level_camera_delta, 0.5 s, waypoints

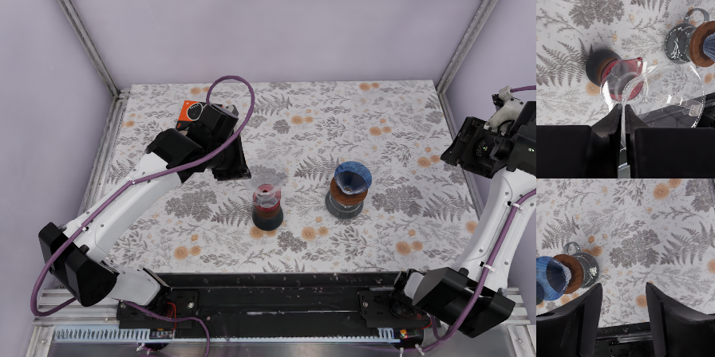R 404 665 440, 0 71 70, 94 24 -24, 47. L -65 717 438, 38 80 47, 92 -40 -6, 4. Camera 953, -1 86 51, 100 2 0

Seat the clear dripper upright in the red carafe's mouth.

R500500500500500500499 L502500502500500499496
